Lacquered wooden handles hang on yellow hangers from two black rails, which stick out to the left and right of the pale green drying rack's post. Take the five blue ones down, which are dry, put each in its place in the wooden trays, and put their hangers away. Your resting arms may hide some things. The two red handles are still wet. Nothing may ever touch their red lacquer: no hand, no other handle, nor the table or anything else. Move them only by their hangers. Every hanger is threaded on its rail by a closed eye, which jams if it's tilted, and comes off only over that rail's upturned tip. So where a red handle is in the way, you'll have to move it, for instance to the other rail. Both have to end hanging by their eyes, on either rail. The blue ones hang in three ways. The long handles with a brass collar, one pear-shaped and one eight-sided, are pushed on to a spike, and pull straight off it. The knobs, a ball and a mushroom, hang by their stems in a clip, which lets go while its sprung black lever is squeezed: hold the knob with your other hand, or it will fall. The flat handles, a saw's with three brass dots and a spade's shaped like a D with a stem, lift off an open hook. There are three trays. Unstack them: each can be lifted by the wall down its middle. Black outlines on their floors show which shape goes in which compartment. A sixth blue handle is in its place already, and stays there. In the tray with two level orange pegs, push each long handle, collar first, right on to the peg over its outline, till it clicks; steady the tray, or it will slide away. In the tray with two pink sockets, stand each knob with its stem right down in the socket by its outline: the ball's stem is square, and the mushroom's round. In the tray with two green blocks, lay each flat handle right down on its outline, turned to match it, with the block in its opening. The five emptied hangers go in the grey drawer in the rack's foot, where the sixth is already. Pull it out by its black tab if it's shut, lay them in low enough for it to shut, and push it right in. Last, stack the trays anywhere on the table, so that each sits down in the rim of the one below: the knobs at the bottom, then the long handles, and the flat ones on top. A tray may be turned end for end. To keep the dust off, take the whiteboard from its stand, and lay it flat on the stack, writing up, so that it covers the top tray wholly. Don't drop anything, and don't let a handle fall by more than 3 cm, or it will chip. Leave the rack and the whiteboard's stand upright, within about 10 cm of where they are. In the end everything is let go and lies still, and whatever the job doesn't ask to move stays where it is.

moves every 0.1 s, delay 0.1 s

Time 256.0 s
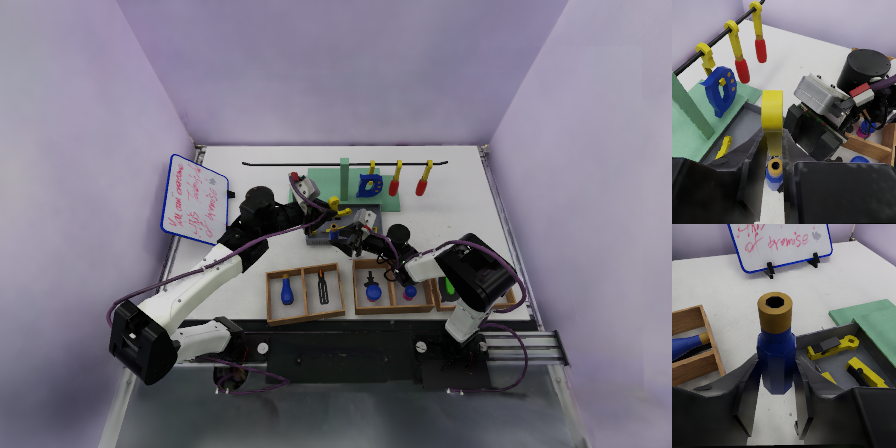C559 R494703361406501533533498594027 L498664360589511544545500411012

R524502486483507490490
R530500485479509488490
R534506486476512486490
R537518486471513484490
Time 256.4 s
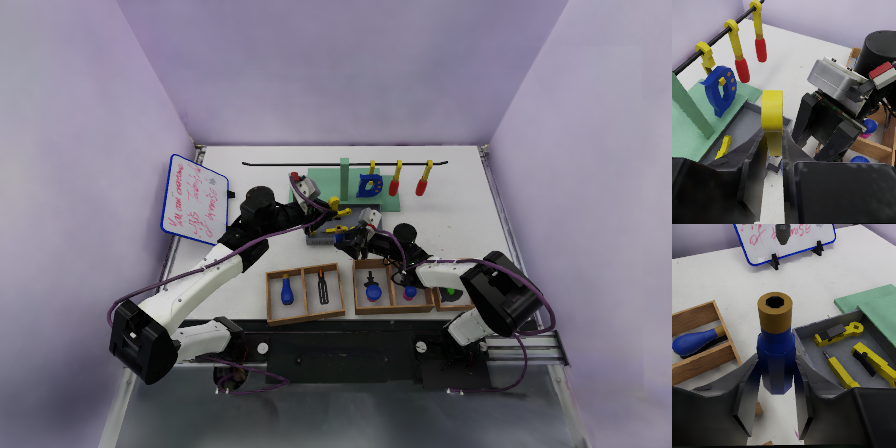C559 R499699356407508535536505593027 L498665360589511544545500411012

R538526485469514482490
R539526484468513482490
R538520484470513482490
R538513484471513483490
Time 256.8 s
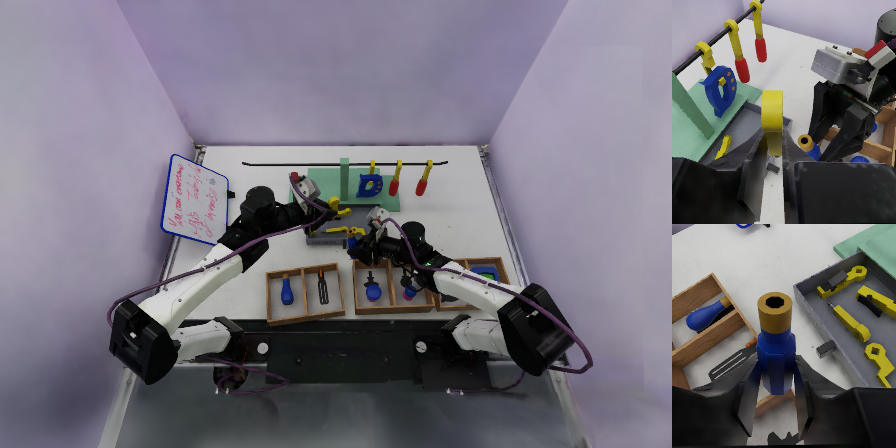C559 R509702351413530540547521586027 L498665360589511544545500411012

R538511482472513483490
R539511479472513483490
R540511477472512483490 L504509505501501507490
R540510476472512484490 L508517510501501513490
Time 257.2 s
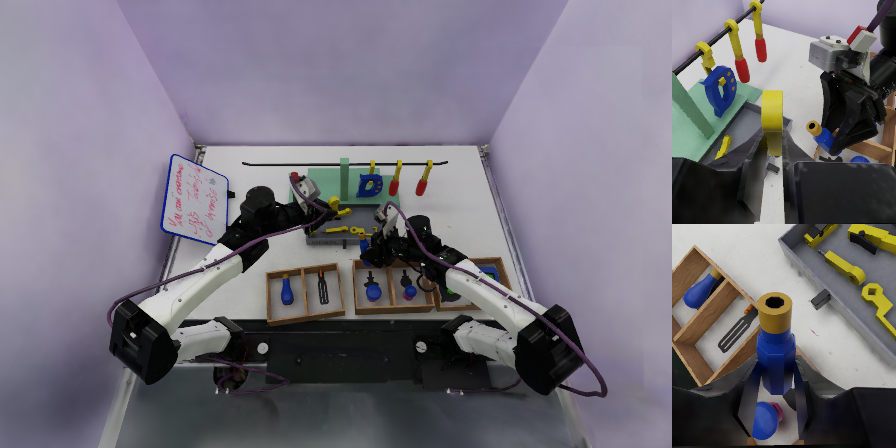C559 R518703347423550540559532574027 L498665360589512544545500411012

R540508475472512484490 L512527516502501520490
R540506474473512484490 L513536519502501525490
R540504472473511484490 L511542520503500529490
R540504472473511484490 L510543520503500530490
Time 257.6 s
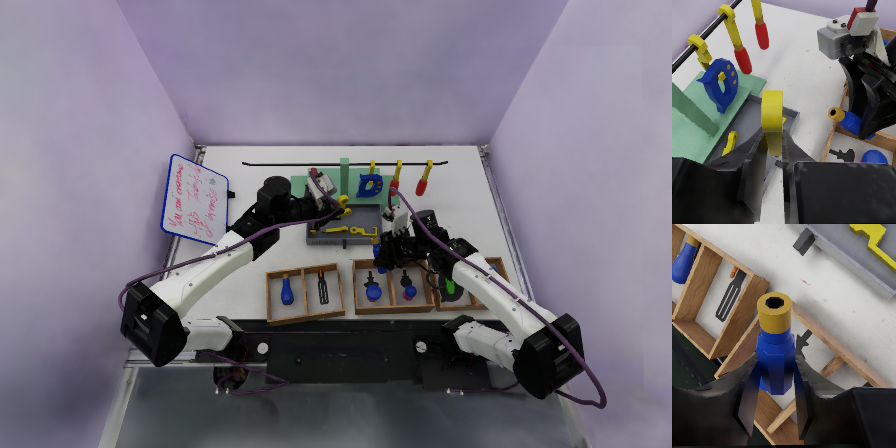C559 R528704343435568534571538559027 L503670365587525543543507410012

R540506471472511484490 L508544520504500531490
R540506469472511484490 L506543520504501531490
R540505468472510484490 L505543520504501532490
R540502467472510485490 L505542520504501532490
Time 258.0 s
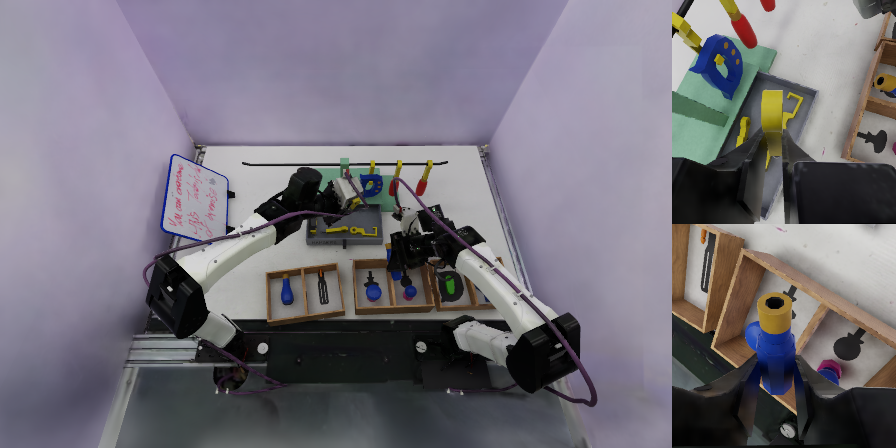C559 R538706338448582523581540542027 L509681372577546543539520410012

R539501467472510485490 L505541519504501532490
R539500466473509485490 L504541519503501532490
R537499466474508485490 L502540519503501532490
R536497467475507486490 L501540519503501532490
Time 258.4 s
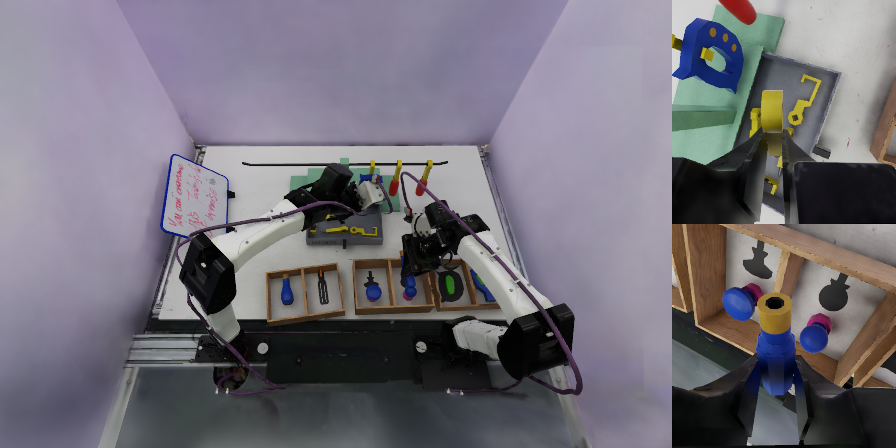C559 R548707333460591508590537523027 L515692379562565544530532410012

R526496473481504489490 L500540518503501532490
R518495478487501492490 L500539517502502532490
R510493483492499495490 L500539517502502532490
R507492486494498497490 L499538517502501533490
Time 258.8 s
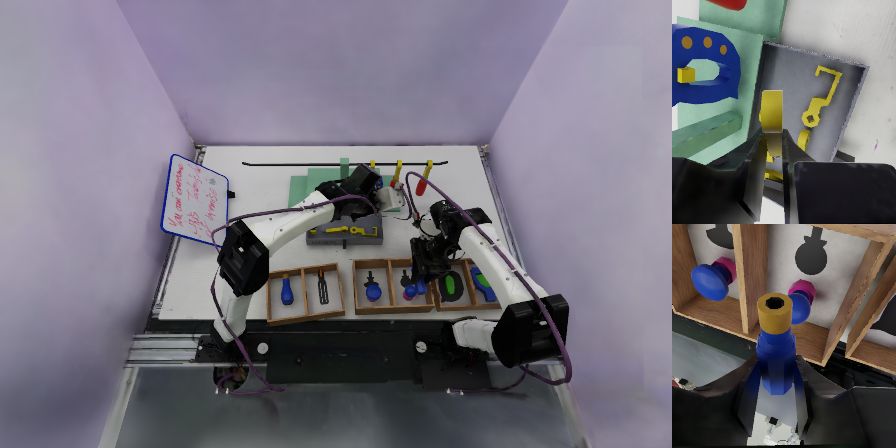C559 R554708328468595497594532512027 L521702386544578545520541411012

R506492488495498498490 L497541517501501533490
R506493489496499498490 L496543516501501533490
R505495490496499498490 L489534508500501527490
R504497491496500498490 L482537504499501521490
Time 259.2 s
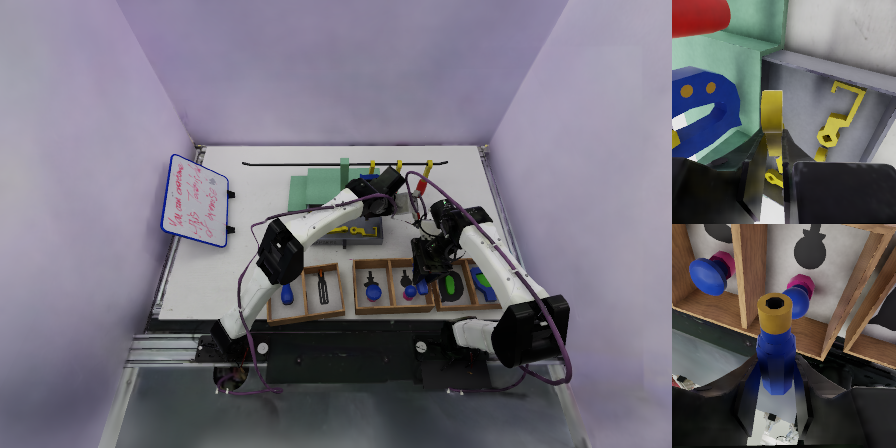C559 R554707328469595496594531513027 L527714393525584548509547412012

R503497493497500499490 L479538501498501516490
R502498496 L484528503499501510490
L488534502499501508490
L491539501499501506490
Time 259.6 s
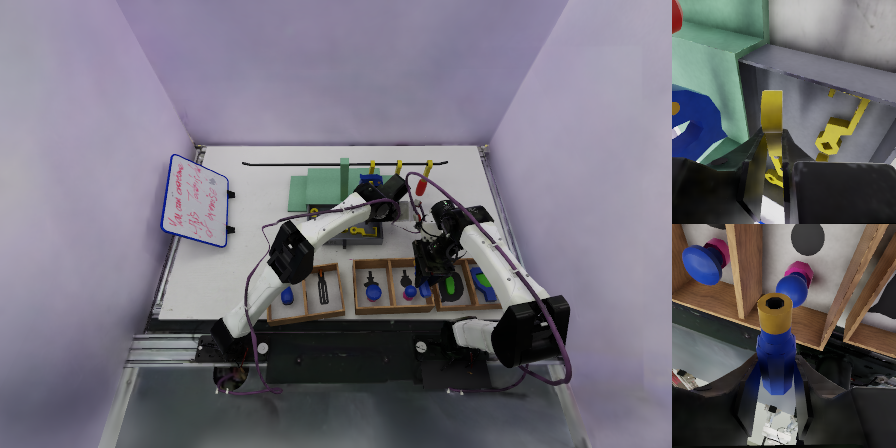C559 R555706326470595492594530512027 L525722393515587547503547412012

L492532501499501505490
L493523502500501504490
L496513502
L496512502
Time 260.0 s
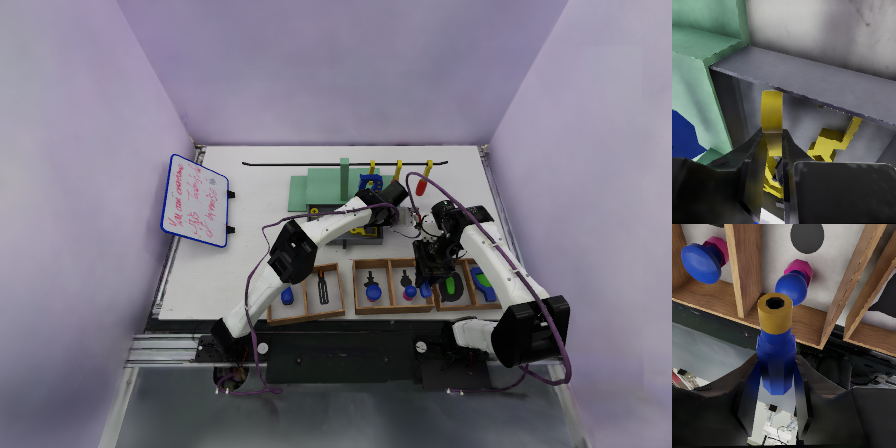C559 R555706325470595492595530512027 L524728393512588547501547412012

L496511501499501502514
L496511501499501502513
L497510500499501502512
L495509499
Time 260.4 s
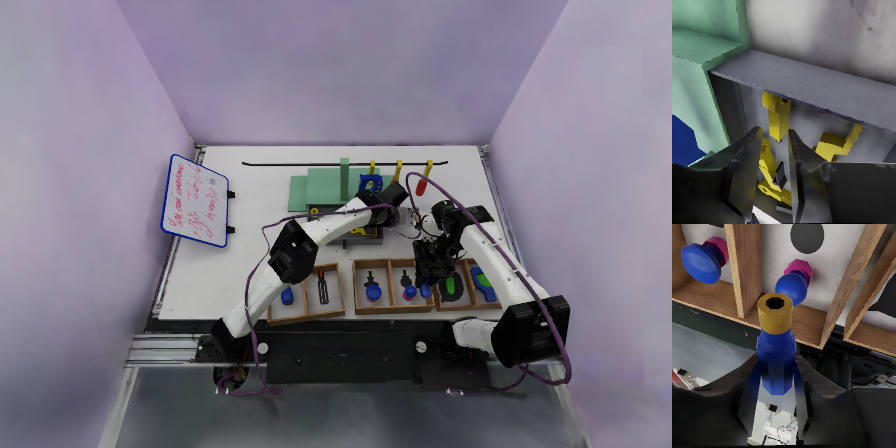C559 R555706325470595492595530512027 L524729394512587548501548412024

L495506499
L496504499
L497501500
L497490499
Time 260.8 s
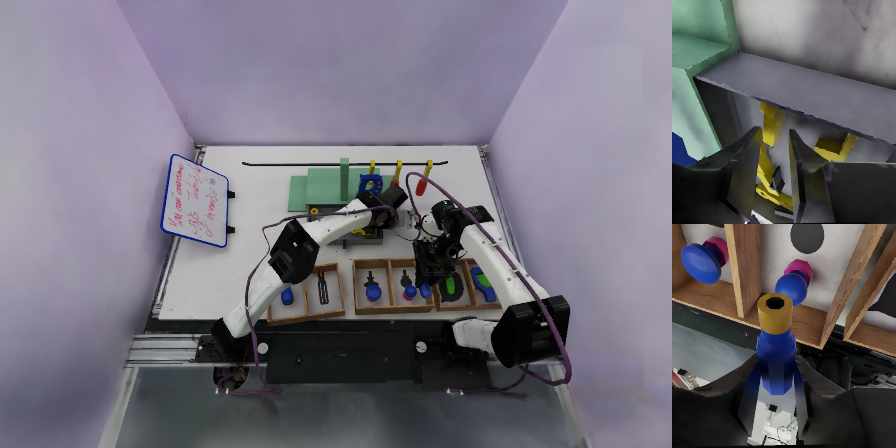C559 R555706325470595492595530512027 L523731393511588547499547412024

L497481498
L497475498
L499474499
L500474499
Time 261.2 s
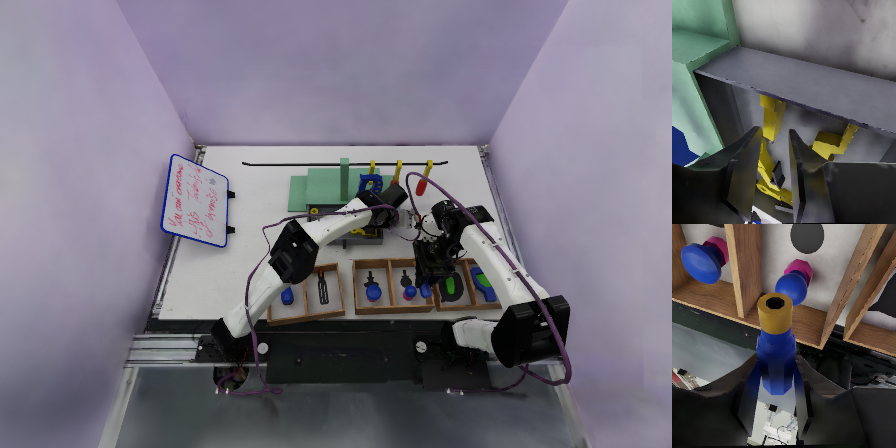C559 R555706325470595492595530512027 L523729393511588546499547412024

L498478498
L498479497
L498480497
L498481497
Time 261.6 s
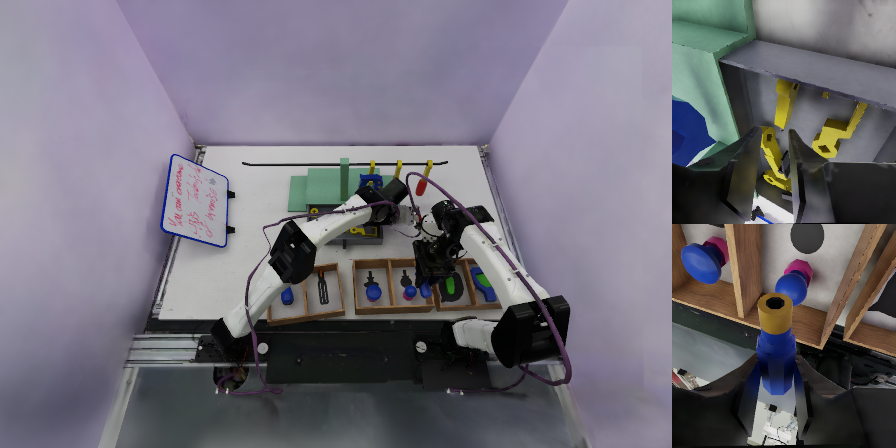C559 R555706325470595492595530512027 L523724393511588546499547412024

L499483497
L499482497
L499485497
L499490497
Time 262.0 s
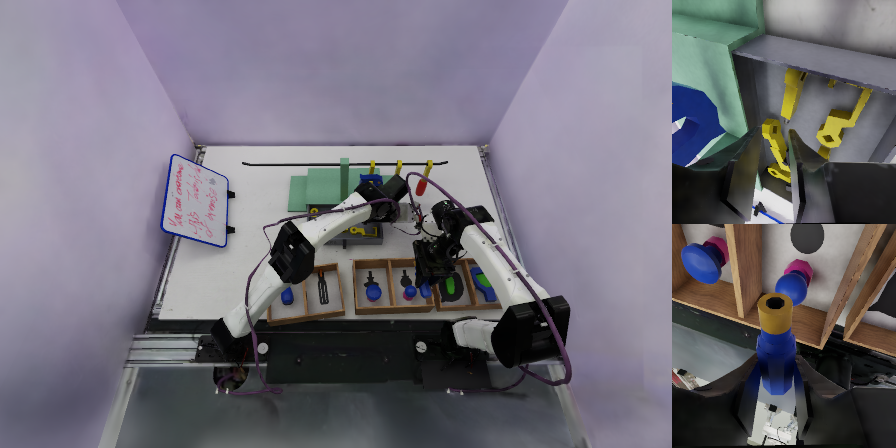C559 R555706325470595492595530512027 L523721393511588547499547412024

L499494497
L500493497
L500493498
L500493498
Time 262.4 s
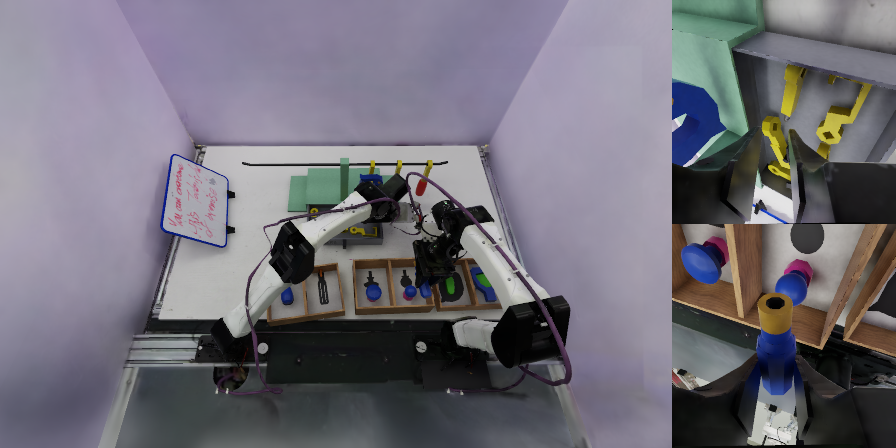C559 R555706325470595492595530512027 L523720393511588546499546411024

L501493498
L501495499
L501496499
L501498499
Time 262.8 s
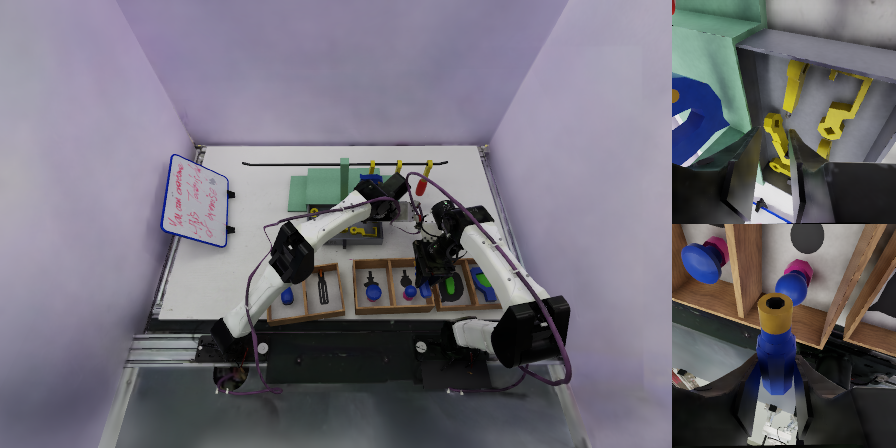C559 R555706325470595492595530512027 L523719393511588546499547412024

hold
hold
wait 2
L494501495497494497500
L489501490494489494500
